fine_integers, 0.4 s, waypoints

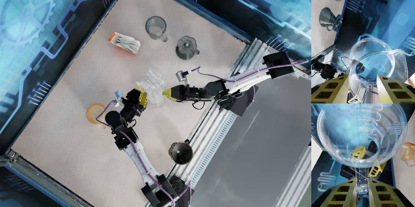R 263 -61 271, 84 53 11, 12 2 -99, 14. L 341 -17 266, -3 -99 -11, 41 -12 90, 38. Camera 191 149 1394, 7 -14 -99, -84 -54 1
26324,-6072,27102,-13465,7004,-8585,1420,34115,-1693,26552,16623,3315,-3476,3774

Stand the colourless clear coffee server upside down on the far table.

28179,-6273,26318,-14725,6757,-9054,0,31019,3703,24952,17613,3143,-2871,3836
